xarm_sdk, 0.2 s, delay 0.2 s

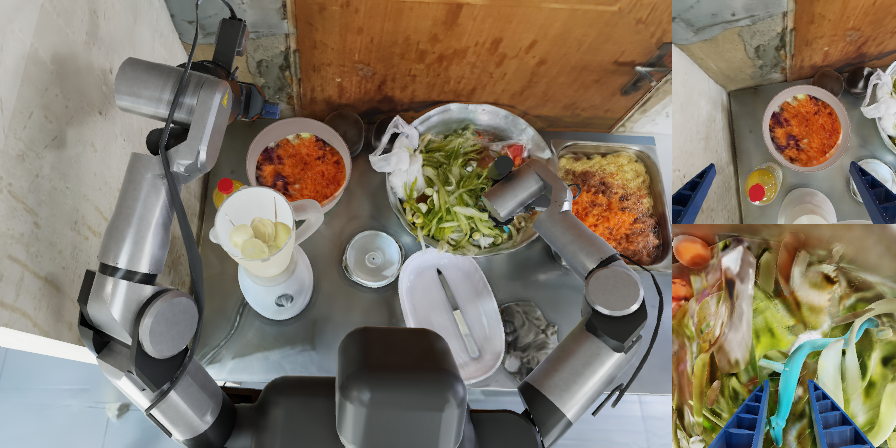R 522 -326 129, 29 -15 -94, -95 3 -30, 29. L 535 220 517, 57 -7 -82, -15 -99 -2, 101. Camera 47 52 1261, 34 0 -94, 3 -100 1
right.set_servo_cartesian([522.1, -326.3, 128.9, -162.3, -7.8, -94.4])
right.set_gripper_position(248)
left.set_servo_cartesian([534.7, 219.7, 516.6, -178.8, -35.2, -9.6])
left.set_gripper_position(850)

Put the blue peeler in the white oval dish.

right.set_servo_cartesian([522.9, -327.0, 129.6, -161.8, -7.8, -94.5])
right.set_gripper_position(0)
